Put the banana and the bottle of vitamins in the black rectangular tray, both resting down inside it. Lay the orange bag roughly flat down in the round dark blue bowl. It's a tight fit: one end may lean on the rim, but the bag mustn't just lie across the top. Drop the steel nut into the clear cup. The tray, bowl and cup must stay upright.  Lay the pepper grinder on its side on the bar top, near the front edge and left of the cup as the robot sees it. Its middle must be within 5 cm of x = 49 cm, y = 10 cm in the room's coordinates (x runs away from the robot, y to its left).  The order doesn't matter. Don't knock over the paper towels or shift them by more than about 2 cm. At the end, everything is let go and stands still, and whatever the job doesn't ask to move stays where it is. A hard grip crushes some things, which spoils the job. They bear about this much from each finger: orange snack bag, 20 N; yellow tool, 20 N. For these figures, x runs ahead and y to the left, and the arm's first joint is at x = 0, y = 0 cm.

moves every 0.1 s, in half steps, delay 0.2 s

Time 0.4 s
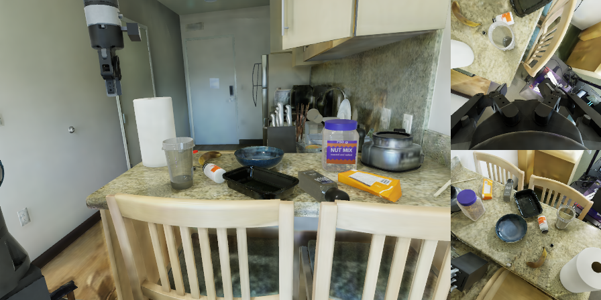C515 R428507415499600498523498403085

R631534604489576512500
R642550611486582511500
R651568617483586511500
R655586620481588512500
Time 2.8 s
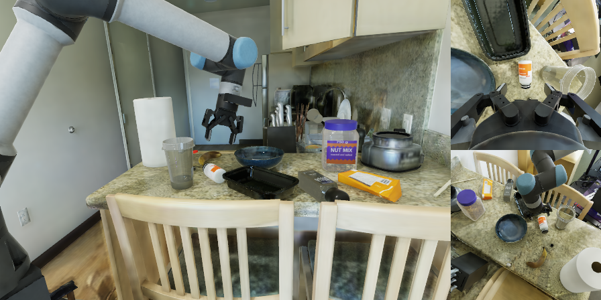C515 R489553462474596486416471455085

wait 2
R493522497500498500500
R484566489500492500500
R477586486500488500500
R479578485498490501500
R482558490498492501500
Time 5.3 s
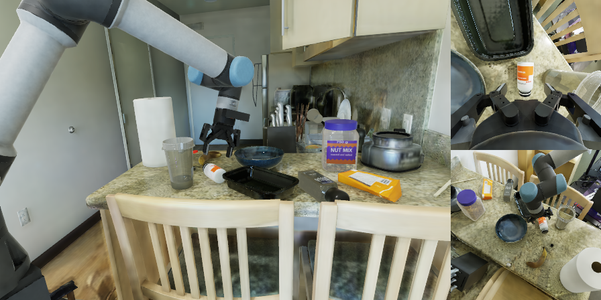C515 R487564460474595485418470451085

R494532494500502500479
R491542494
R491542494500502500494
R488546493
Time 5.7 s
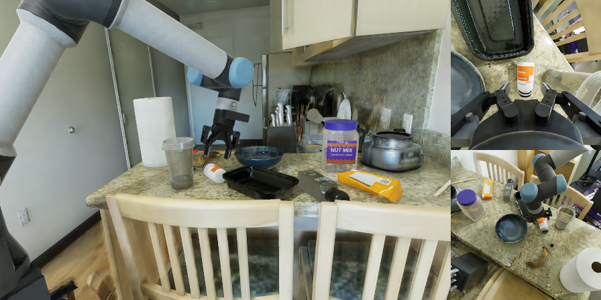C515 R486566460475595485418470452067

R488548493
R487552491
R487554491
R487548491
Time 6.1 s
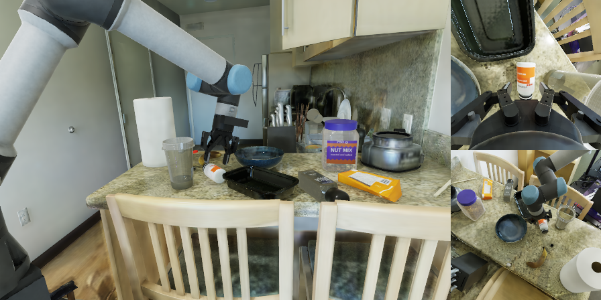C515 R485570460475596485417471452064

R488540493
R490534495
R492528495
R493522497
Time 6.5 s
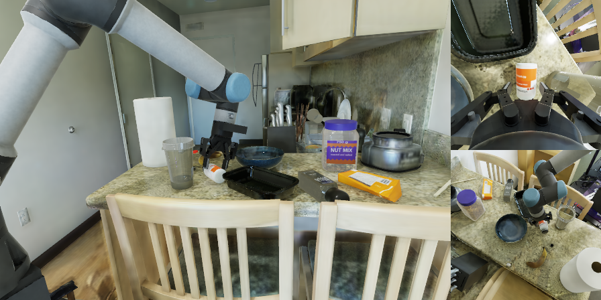C515 R484575459475596485417471452064

R494518499500502500460
R494514499500502500460
R496512498498502501460
R496510498
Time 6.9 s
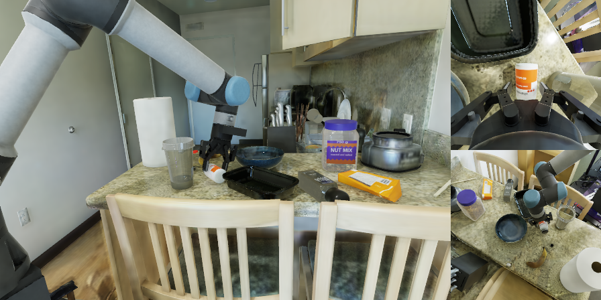C515 R484577459475596485417471452064

R496508498499500503460
R496506498499500503460
R497506499499500503460
R497506499498500501460
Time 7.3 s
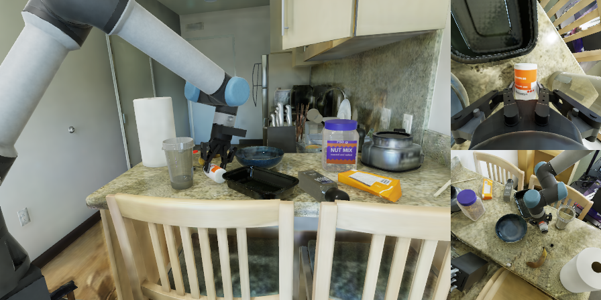C515 R484577459475596485417471453047

R497506499
R499506498
R499506498
R499506498
R499494498
R499482498
R499470498
R500460500
R501452502
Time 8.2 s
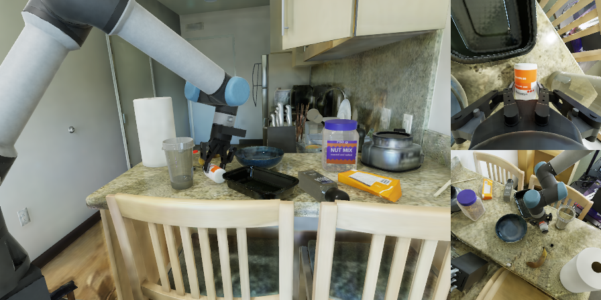C515 R483577458474595485417470453047

R502446503
R502444503
R504442502
R504450502
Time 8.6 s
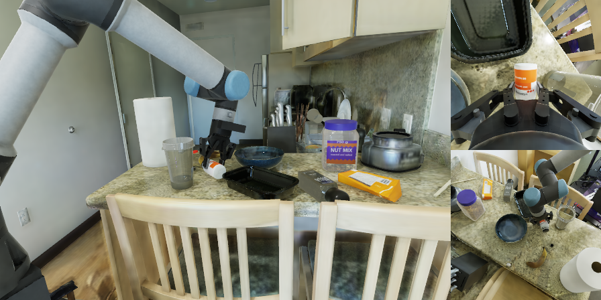C515 R483572458474595484417469453047

R504450502
R504450502
R504448502
R504444502
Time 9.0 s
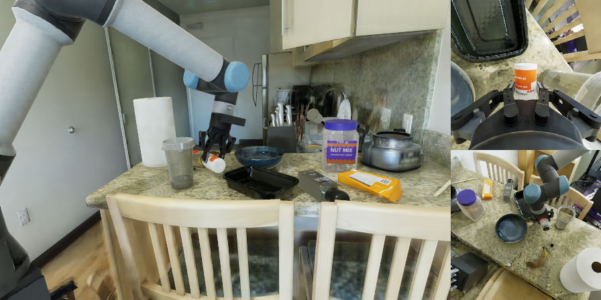C515 R483567458474595484417469453047

R504442502
R504442502
R504442502
R504442502
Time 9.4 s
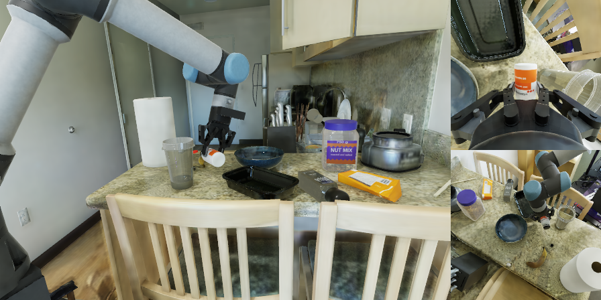C515 R483562458474595484417469453047

R504450502
R504462502
R504472502
R504482502
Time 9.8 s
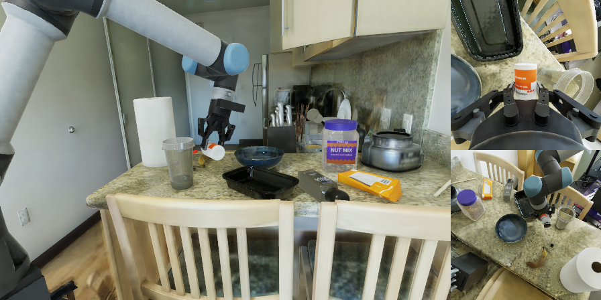C515 R483556458474595484417469453047

R504486502
R504488502
R504490502
R502490503
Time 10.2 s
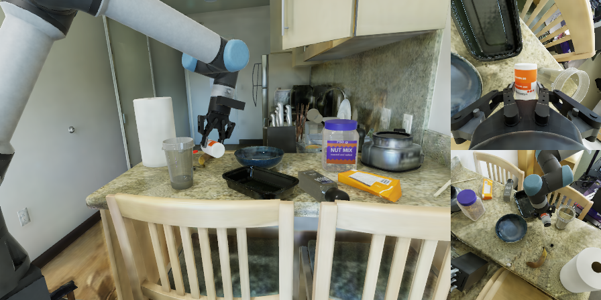C515 R483554458474595484417469453047

R501494502
R501496502
hold
hold
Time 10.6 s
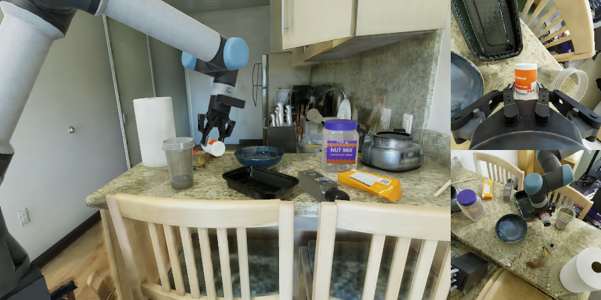C515 R483553458474595485417470453047

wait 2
R528506484500502500490
R598518445500510500490
R683534385500518500490
R671534393501518502490
R717544345501524502490
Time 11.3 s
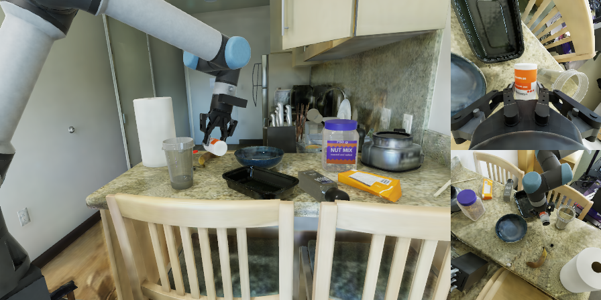C515 R487553456475596485416471454047

R662536375501518502490
R678542348500520500490
R651540358498518501490
R614532389498514501490
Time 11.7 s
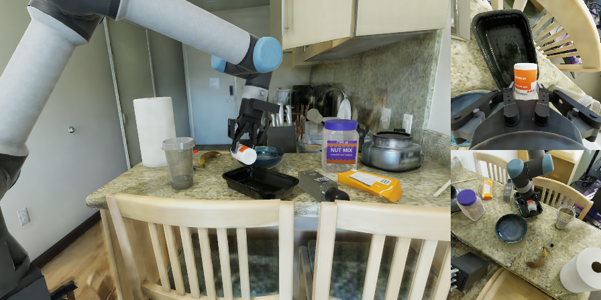C515 R510557441473596488413471461047

R575524424498510501490
R542516454499506503490
R520512475
R510510486
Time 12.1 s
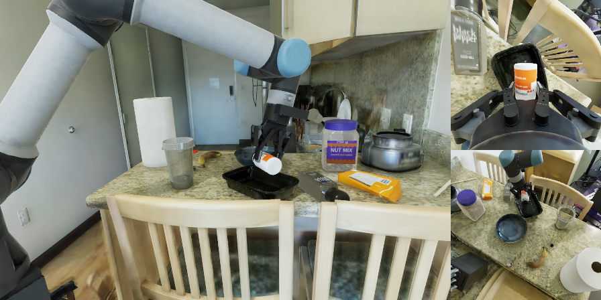C515 R525560428473596489411471466047

R505508492
R502508496
R501506497
hold
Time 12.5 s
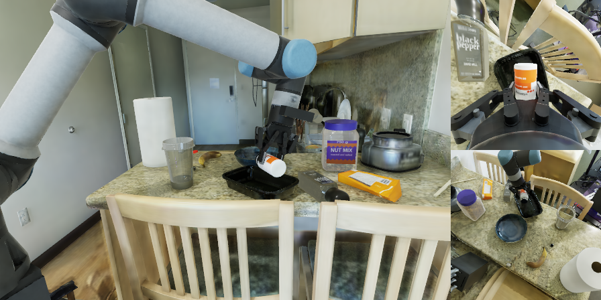C515 R527561426472595489410470467047

hold
hold
hold
hold
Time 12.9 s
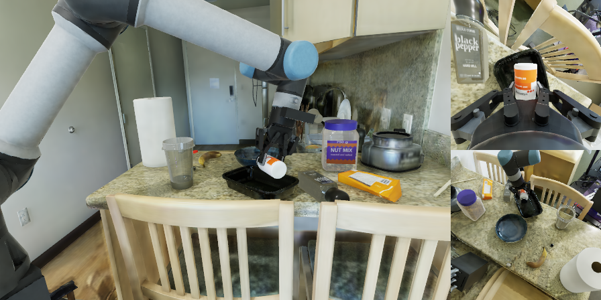C515 R527562425472595490410470467047

R498510501
R498522501
R498534501
R498544501
R498550501
R497552502
R497552502
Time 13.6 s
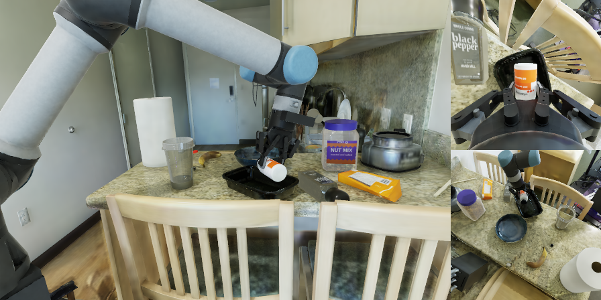C515 R527565425472595490410470467047

R497554502
R497544502500498500490
R497536502
R497530502
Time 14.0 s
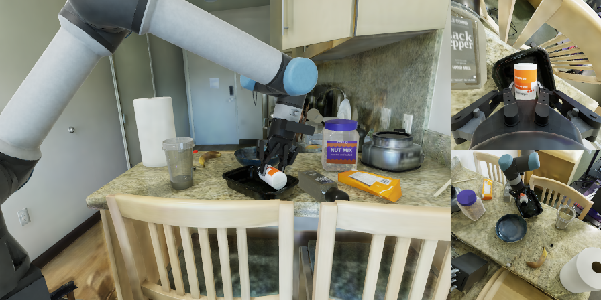C515 R528570426472595490410470467047

R496522500
R496518500
R496512500500500500514
R496510500500500500509
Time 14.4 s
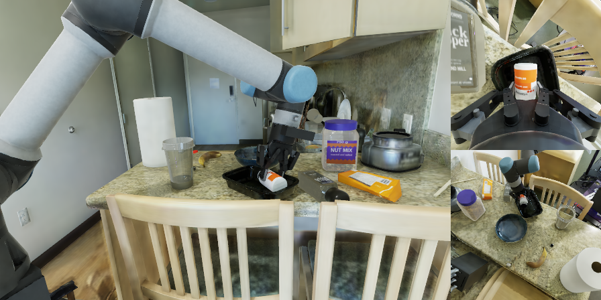C515 R528574426472596490410471467047

R496506500500500500509
R496506500500500500509
R496504500
R497502502
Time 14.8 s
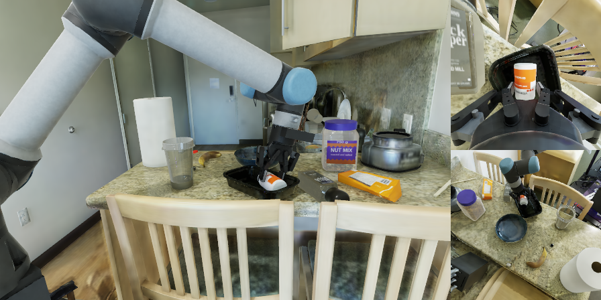C515 R528575426473596490410471467053

hold
hold
hold
hold
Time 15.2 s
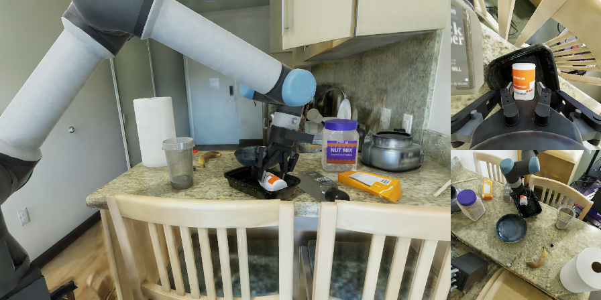C515 R527575426472596490410471467055

hold
hold
R502488499
R502476499
R502464499
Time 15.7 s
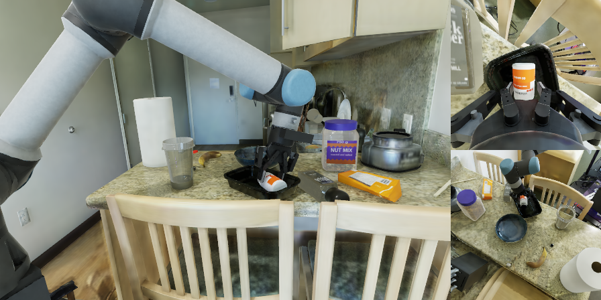C515 R527575426472596490410470467055

R503452501
R504446500
R504444500
R504442500
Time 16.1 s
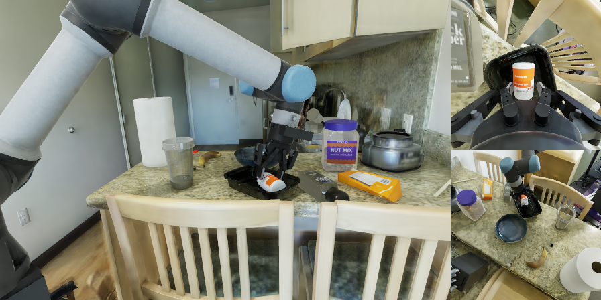C515 R526572426472595490411470467055

R506442501
R506450501
R499454498
R490456495
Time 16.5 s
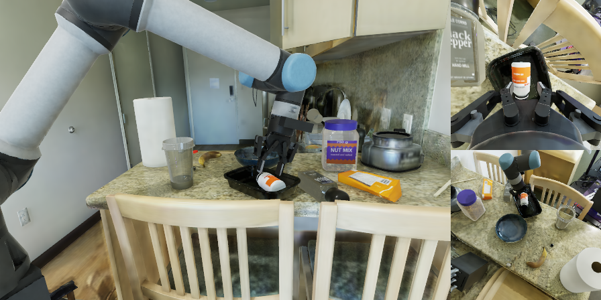C515 R526567426472595490411470467055

R481456493
R476456492
R470458491
R467460490
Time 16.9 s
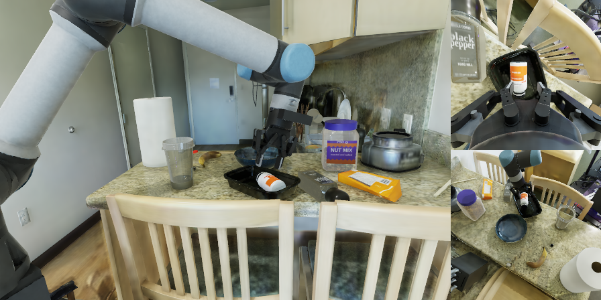C515 R525562425472595490411470467055

R467460490
R467460490
R473466491
R481476493
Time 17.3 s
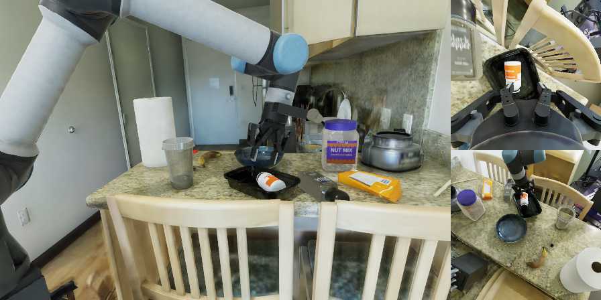C515 R521557424472596490411470467055

R488484496
R493490497
R497492499
R499494498
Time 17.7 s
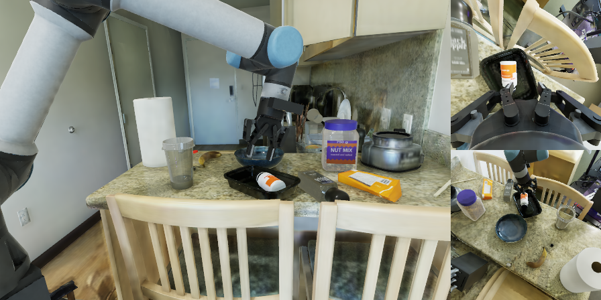C515 R519555423472596490410470467055

R500496500
hold
hold
hold
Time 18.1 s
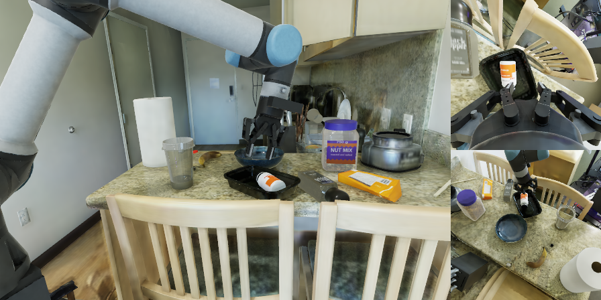C515 R519554423472596490410471467055

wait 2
R492506517499498498500
R470522562500492493500
R433544626503484486500
R385570692505474478500
R396562668506478480500
R354576702508472476500
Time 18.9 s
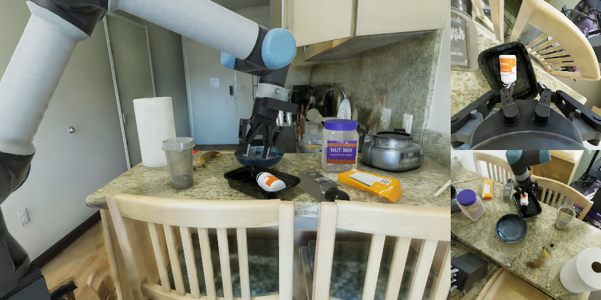C515 R515556430475596489411473464055

R314582721513468475500
R342568679510474479500
R307572688515472479500
R353554634511478484500
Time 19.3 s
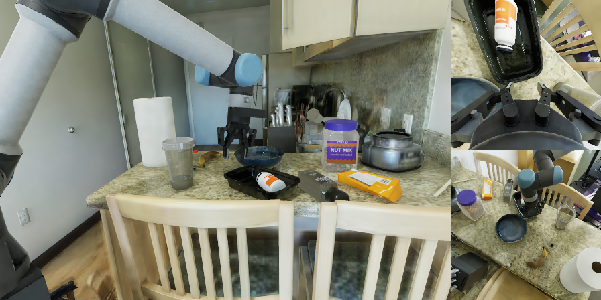C515 R499564455487599491413484453055

R330556635514478484500
R328552624515478486500
R345546603513480487500
R385534573509486492500
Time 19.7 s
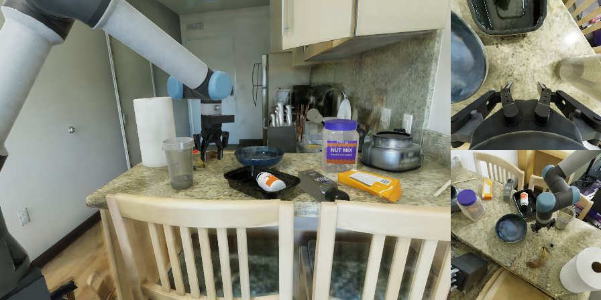C515 R479571474495600495418494444055

R428524544506490494500
R462516522
R480512510
R490510504
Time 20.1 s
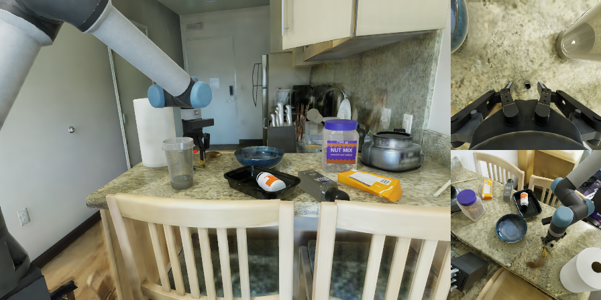C515 R463575484500600500422500438055

R496508500
R499508498
R501506497
hold
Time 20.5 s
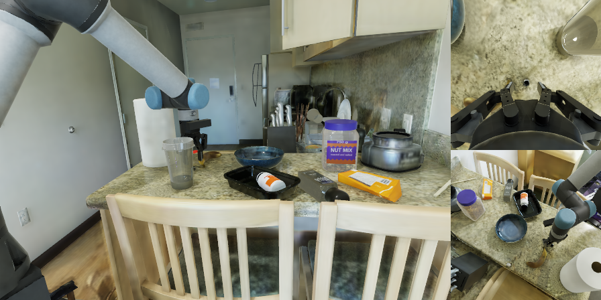C515 R462575485501600500422501437055

hold
hold
hold
hold
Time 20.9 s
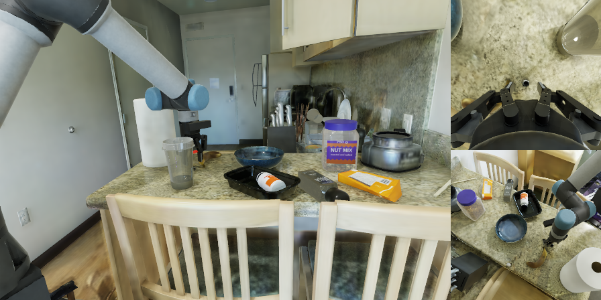C515 R462576485501600500422500437055

R498510501500502500481
R497522502500502500481
R497528502500502500481
R497528502
R497526502500500500495
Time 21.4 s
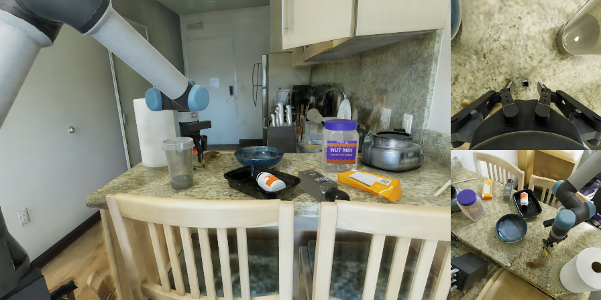C515 R462577485501600500422500438048

R497520502
R497516502
R497510502500500500464
R497506502500500500464
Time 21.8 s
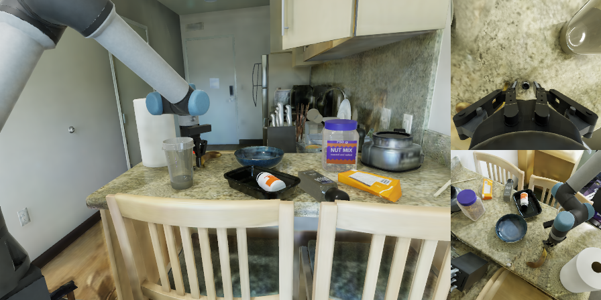C515 R462580485501600500422500438036

R497502502500500500464
R497502502
R497500502500500500478
R497500502500500500482
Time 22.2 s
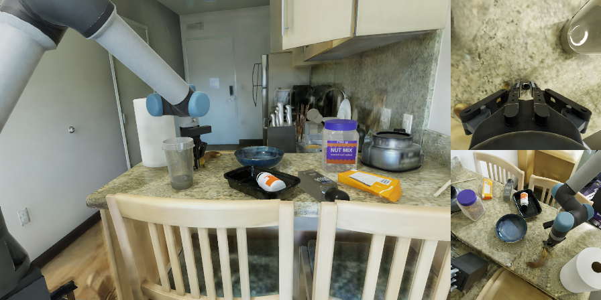C515 R462581485500600500422500438020

R497500502500500500482
R498500501500500500482
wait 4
R500488500
R500476500
R500464500
R501454502
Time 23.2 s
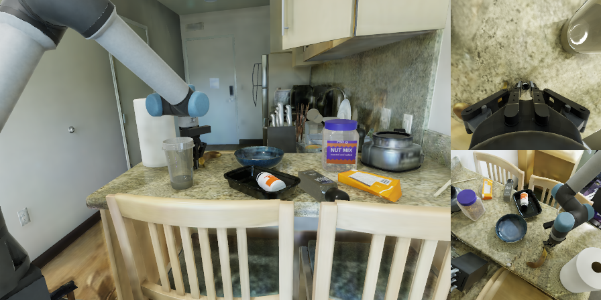C515 R461581485500600500422500438018

R502446503
R504442502
R505440504
R505448504
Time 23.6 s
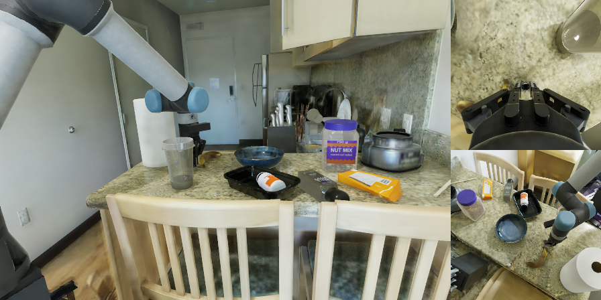C515 R461577485500600499422499438018

R505446504
R505446504
R505442504
R505440504
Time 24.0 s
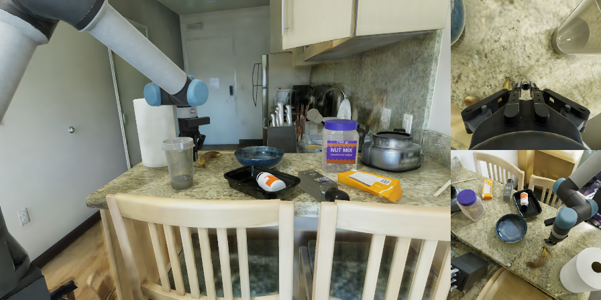C515 R461572485500600499422499438018

R505438504
R505438504
R505438504
R505446504
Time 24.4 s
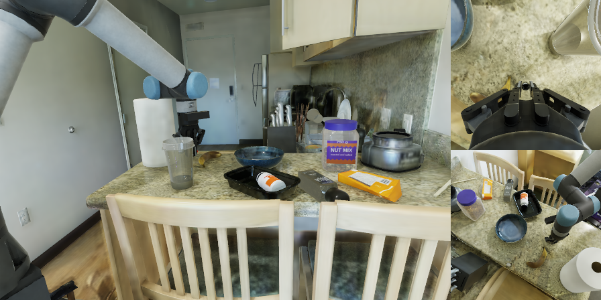C515 R461566485500600499422499438018

R504446502
R504444502
R504442502
R505440504
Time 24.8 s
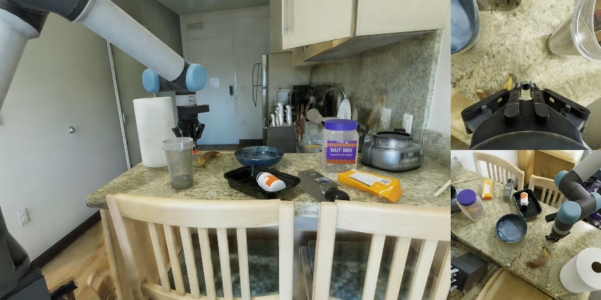C515 R461561485500600499422499438018

R505438504
R505438504
R504436502
R504446502
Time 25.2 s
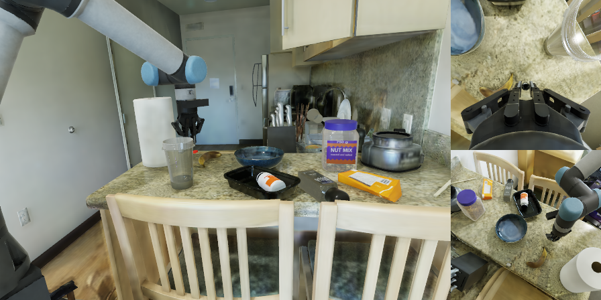C515 R461556485500600499422499438018

R504444502
R504444502
R504442502
R504440502
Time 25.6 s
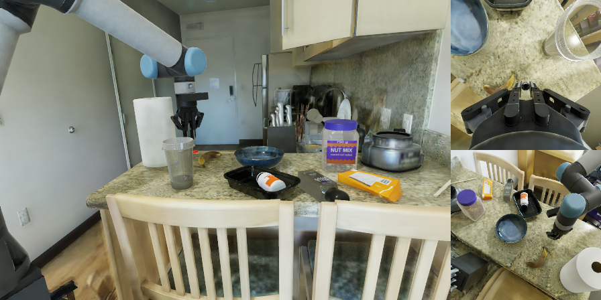C515 R461551485500600499422499438018

R504438502
R504438502
R504436502
R504446502
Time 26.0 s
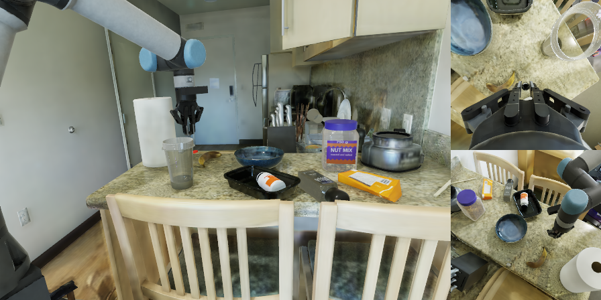C515 R461545485500600499422499438018

R504458502
R504468502
R504476502
R504482502
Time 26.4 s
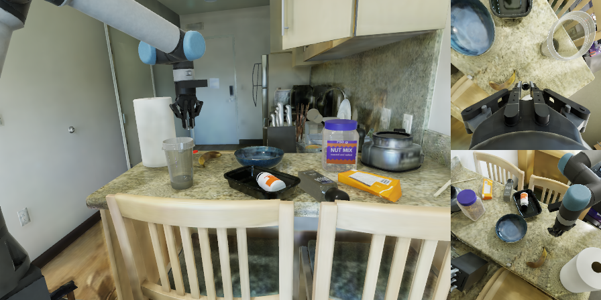C515 R461540485500600499422499438018

R504484502
R504486502
R503488501
R503490501
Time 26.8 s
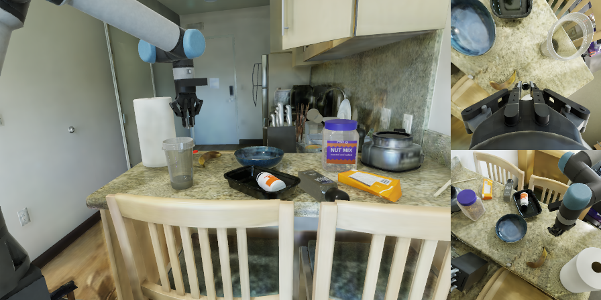C515 R461539485500600499422499438018

R500494500
hold
hold
hold
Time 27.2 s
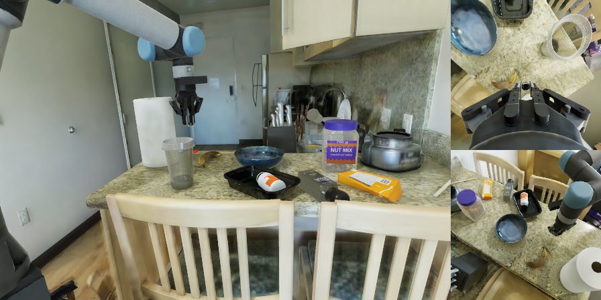C515 R461537485501600500422500438018

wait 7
R501500483
R502494437
R500486377
R491482318
R477486282
